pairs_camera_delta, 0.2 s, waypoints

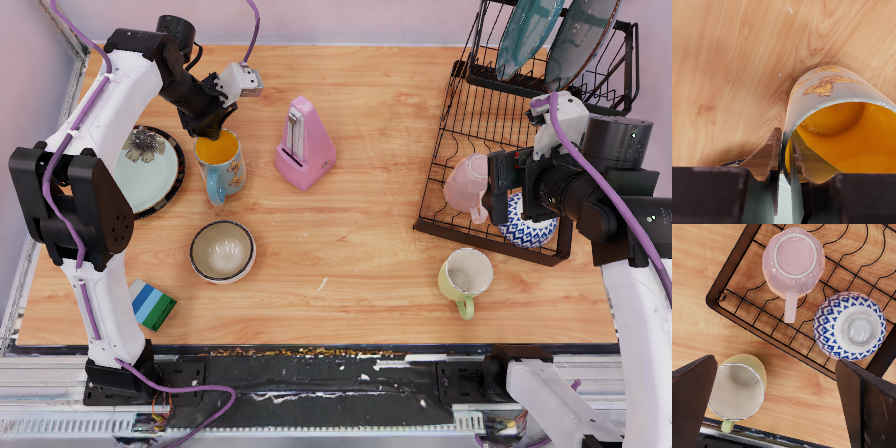R 269 -49 654, -18 -34 92, 97 -24 10, 85. L -230 -175 838, 36 20 91, 38 86 -34, 6. Camera 819, 2 -37 -93

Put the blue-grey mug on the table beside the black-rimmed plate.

R: grip=+1 | L: position x=+11 y=-8 z=+6 rotation rx=+3.2 ry=+4.3 rz=-0.1 grip=-6
